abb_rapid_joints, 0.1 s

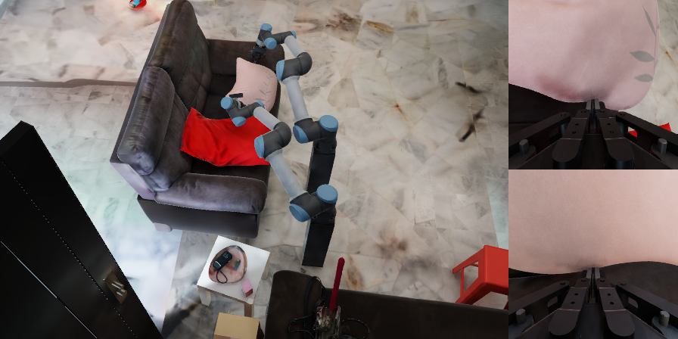R joints -247 -23 36 -98 -72 -158, 521 -957 610, 26 20 -94, 96 -3 26, 1. L joints -234 -17 37 -127 -127 28, 534 -506 603, -36 -54 -76, -92 7 38, 1. Camera 253 1661 3057, 6 -56 -82, -99 -10 0
T_ROB_R: MoveAbsJ [-247.5,-22.6,35.9,-98.1,-71.6,-158.3], vmax, fine, tool0;
T_ROB_R: g_MoveTo 1.2;
T_ROB_L: MoveAbsJ [-233.7,-16.6,37.1,-126.9,-127.2,28.1], vmax, fine, tool0;
T_ROB_L: g_MoveTo 1.3;

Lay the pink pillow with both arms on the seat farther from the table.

T_ROB_R: MoveAbsJ [-246.4,-21.3,36.2,-100.6,-70.0,-157.2], vmax, fine, tool0;
T_ROB_R: g_MoveTo 0.1;
T_ROB_L: MoveAbsJ [-233.2,-14.5,34.3,-127.6,-125.3,29.4], vmax, fine, tool0;
T_ROB_L: g_MoveTo 0.0;
